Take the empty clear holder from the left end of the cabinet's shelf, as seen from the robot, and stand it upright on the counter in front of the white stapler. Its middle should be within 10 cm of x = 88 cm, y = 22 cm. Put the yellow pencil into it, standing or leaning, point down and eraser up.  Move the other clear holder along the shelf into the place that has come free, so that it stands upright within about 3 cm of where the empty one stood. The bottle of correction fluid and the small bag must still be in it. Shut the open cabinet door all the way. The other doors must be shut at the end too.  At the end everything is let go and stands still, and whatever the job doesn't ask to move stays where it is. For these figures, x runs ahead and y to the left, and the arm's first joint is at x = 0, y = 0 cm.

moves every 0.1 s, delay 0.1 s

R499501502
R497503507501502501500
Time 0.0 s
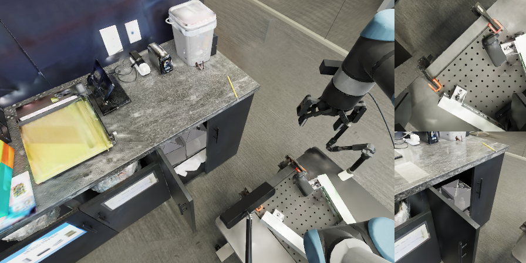C556 R589628337500600500598500483085

R493507514501505501500
R489512524502508502500
R483518534503512503500
R478525543503516505500
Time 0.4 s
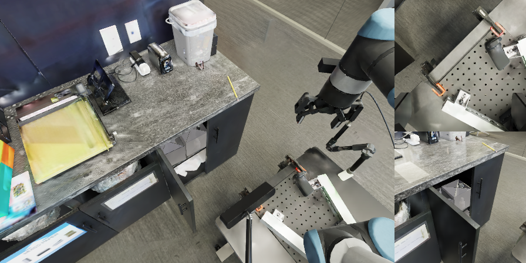C556 R588628340499600501598501479085

R472531551504519506500
R467538558504522508500
R462544563504525509500
R457551566504527510500
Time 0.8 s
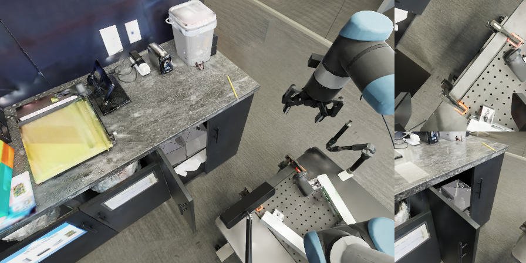C556 R581634352495600505593507465085

R452557568503529512500
R448564567503531513500
R444569565502533515500
R441574562501534516500
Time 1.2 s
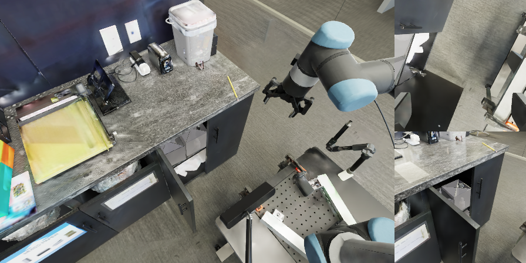C556 R570647369488599511581517444085

R438579557500535518500
R437583550499535519500
R436586543498535520500
R436588534496535521500
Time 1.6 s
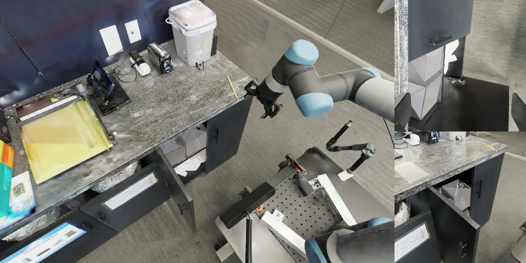C556 R554667386476595518555529422085

R437588525494534522500
R438588516493533522500
R441587507492532523500
R444585499490531523500
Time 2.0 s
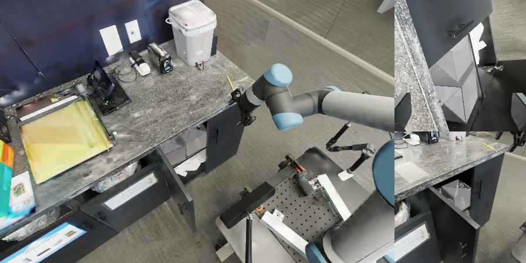C556 R540684392466591523529533410085

R447582491489530523500
R451579484488528522500
R455574478488526521500
R460569473487524521500
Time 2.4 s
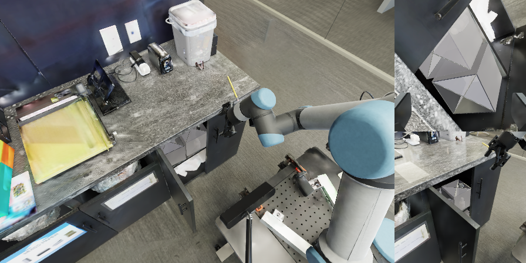C556 R527704392455586526499529404085

R465563469487522520500
R470558467487519518500
R474551466487517517500
R478545466488515515500
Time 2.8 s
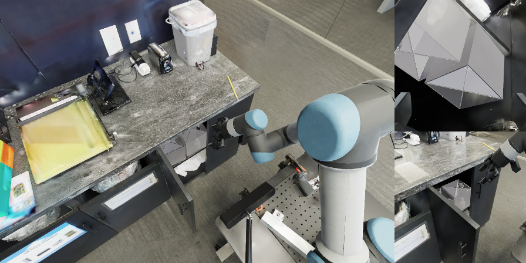C556 R518718386446580527477517404085

R482539468489513513500
R486532471491511511500
R490526475492508508500
R493519481494506506500
